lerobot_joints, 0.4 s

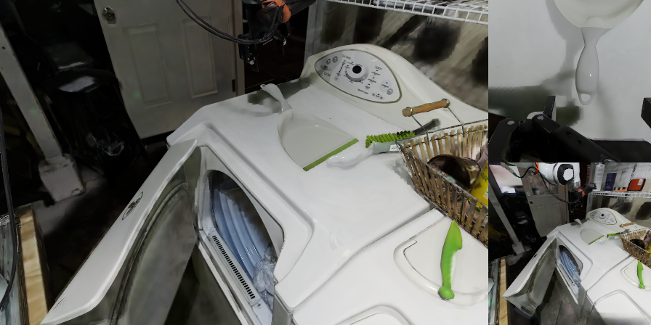R joints -2 32 8 -77 0 123 -87, 777 75 180, 25 10 -96, -97 -3 -25, 83. Camera 285 -541 450, 44 67 -61, 82 -57 -3
{"j1.pos": -1.7, "j2.pos": 31.7, "j3.pos": 8.2, "j4.pos": -77.0, "j5.pos": 0.4, "j6.pos": 123.2, "j7.pos": -86.7, "grip.pos": 99}

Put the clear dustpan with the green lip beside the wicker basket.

{"j1.pos": -1.2, "j2.pos": 36.3, "j3.pos": 8.0, "j4.pos": -77.0, "j5.pos": -0.3, "j6.pos": 128.0, "j7.pos": -86.3, "grip.pos": 100}
